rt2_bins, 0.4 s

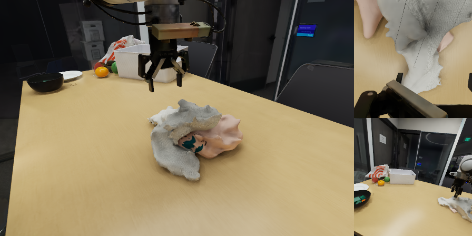R 598 43 145, -3 -1 -100, -91 42 2, 88. Camera 163 -325 344, 70 54 -46, 59 -81 -3

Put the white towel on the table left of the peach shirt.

0 133 126 125 128 127 132 0
